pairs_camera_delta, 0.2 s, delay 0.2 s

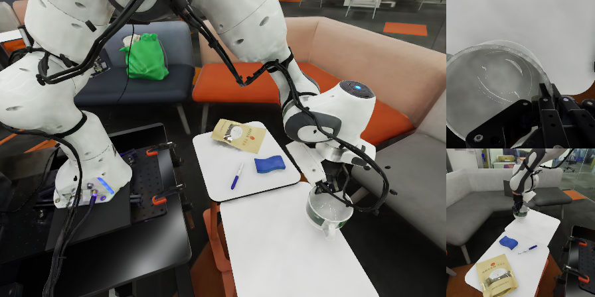R 289 125 694, 5 72 69, -24 -66 71, 6. Camera 699, -5 -72 -69

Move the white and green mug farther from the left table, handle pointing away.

position x=-2 y=-1 z=-2 rotation rx=-0.2 ry=-0.1 rz=+0.1 grip=-6
